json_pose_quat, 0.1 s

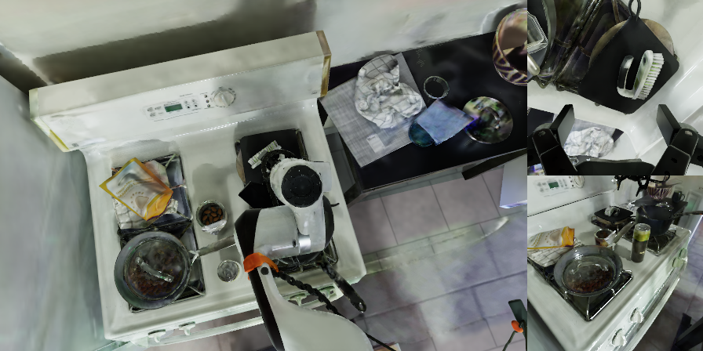R 688 -61 175, 34 -6 -94, 80 53 26, 88. Camera 458 55 1062, 26 -7 -96, -28 -96 0
{"arm": {"position": [0.688, -0.061, 0.175], "rotation": [0.168, 0.479, 0.860, 0.059], "gripper": 0.088}}

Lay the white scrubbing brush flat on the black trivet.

{"arm": {"position": [0.652, -0.078, 0.197], "rotation": [0.161, 0.450, 0.876, 0.067]}}
